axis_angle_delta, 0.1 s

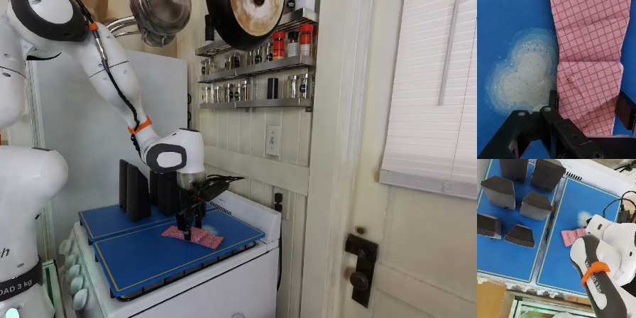R 453 32 55, 3 1 -100, -89 -45 -4, 60. Camera 72 -646 444, 63 75 -17, 77 -64 3

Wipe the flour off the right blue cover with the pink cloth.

position: 6.3 0.5 -0.4; rotation: -0.27 0.73 0.62 2.4; gripper: 2.0
